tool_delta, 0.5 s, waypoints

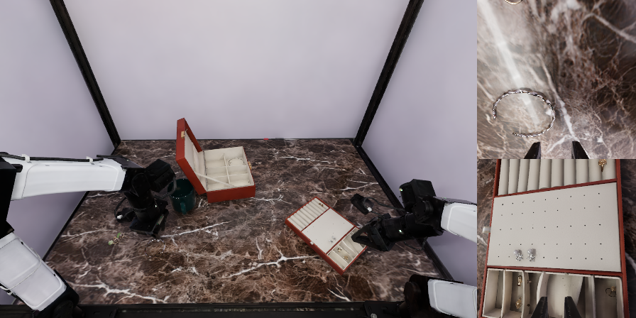R 338 598 362, -52 80 30, 75 26 61, 16. L -240 610 386, 6 100 1, 20 -2 98, 26. Camera 652, 0 65 76, 100 0 0

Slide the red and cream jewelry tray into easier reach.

R494492504504498502499 L508497510503505500501
